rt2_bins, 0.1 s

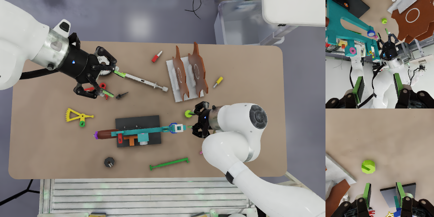R 505 -166 73, 0 39 -92, -99 13 5, 45. L 600 106 350, -31 -70 -65, 87 -49 11, 53. Camera 476 10 1020, 8 -6 -99, 0 -100 6

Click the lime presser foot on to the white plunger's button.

0 132 127 126 118 127 128 110 128 128 128 128 128 128 88
